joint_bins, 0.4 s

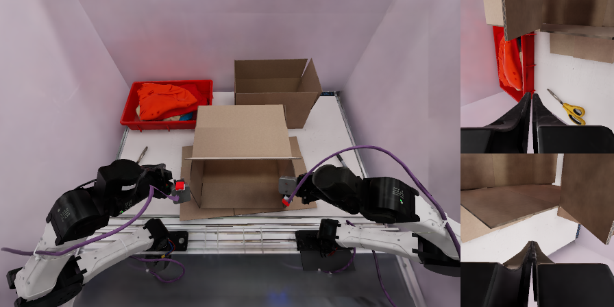R joints 67 44 66 -72 24 -43, 146 -194 265, 61 39 -69, 74 4 67, 0. L joints -49 38 72 -70 -14 59, 156 235 311, 70 -43 -57, -64 -3 -77, 4. Camera -122 25 855, 51 2 -86, 0 -100 -2

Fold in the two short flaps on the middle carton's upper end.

44 111 103 136 54 84 0 157 120 97 141 164 137 0
